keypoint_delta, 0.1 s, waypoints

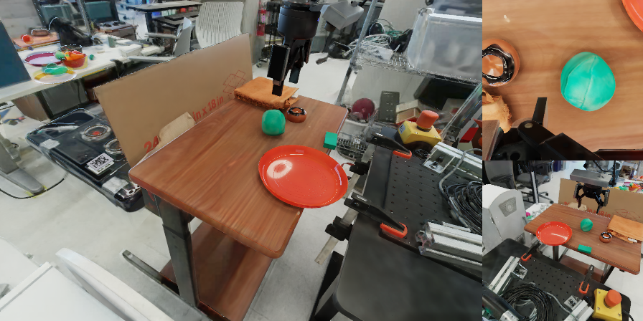R 116 218 523, 1 100 0, -54 0 -84, 87. Camera 347, 4 64 76, 100 -6 0

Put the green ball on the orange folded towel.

R489506510501501500498501502
